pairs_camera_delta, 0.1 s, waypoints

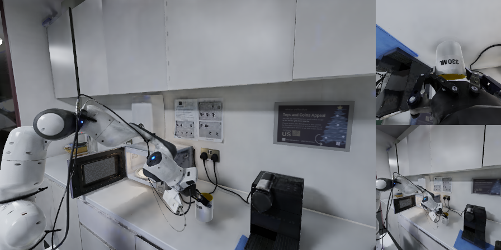R 77 354 818, 61 67 42, -49 -9 87, 82. Camera 574, -2 -99 -13

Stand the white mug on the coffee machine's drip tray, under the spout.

position x=+30 y=+5 z=-26 rotation rx=+0.4 ry=-5.2 rz=-0.6 grip=-41
